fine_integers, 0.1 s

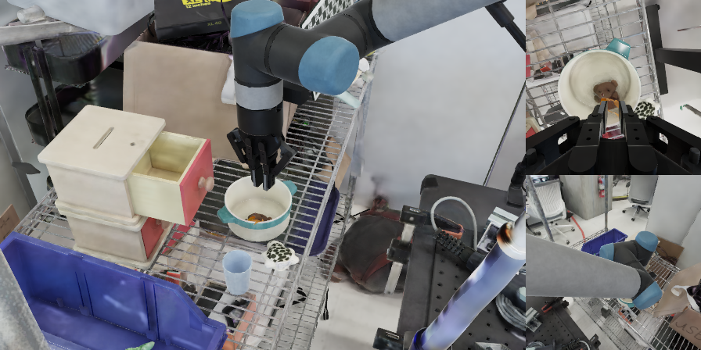R 614 -67 118, -7 8 -99, -97 22 9, 15. Camera 370 570 741, 27 -69 -67, -93 -36 0
61433,-6749,11799,19531,-24522,-1690,1475

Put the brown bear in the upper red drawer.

62234,-7130,9332,20499,-23998,-2462,4261
